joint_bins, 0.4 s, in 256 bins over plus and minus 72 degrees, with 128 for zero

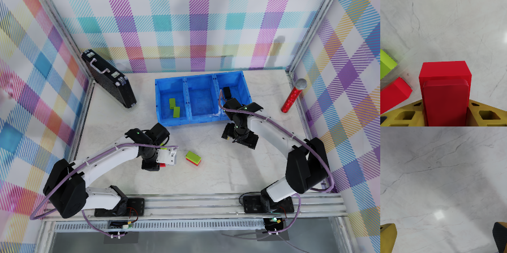R joints 28 87 65 -66 6 53, 244 -199 107, 7 -8 -99, -43 -90 5, 87. L joints -42 75 50 -59 0 50, 166 158 84, 5 -6 -100, -100 3 -6, 31. Camera -156 3 957, 49 1 -87, -2 -100 -2

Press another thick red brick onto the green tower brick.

119 120 123 128 129 117 236 118 148 153 135 132 145 0
